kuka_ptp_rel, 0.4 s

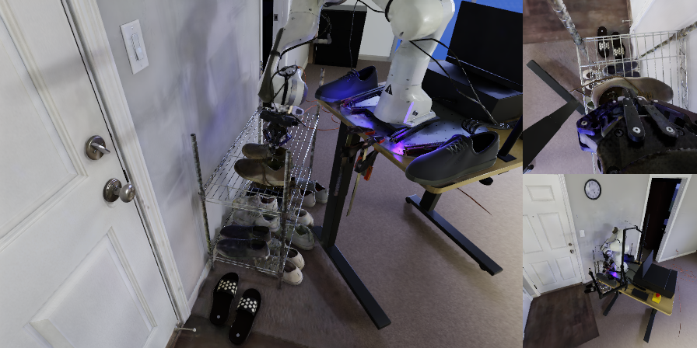R joints -69 64 35 -128 54 197 29, 381 -231 -158, 25 13 -96, 71 -70 8, 5. Camera 827 752 570, -29 -73 -62, -93 37 0

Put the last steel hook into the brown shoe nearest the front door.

PTP_REL {A1 -0.50, A2 -0.11, A3 -0.32, A4 -0.03, A5 -0.19, A6 -0.36, A7 -0.39}
GRIP(0.0)
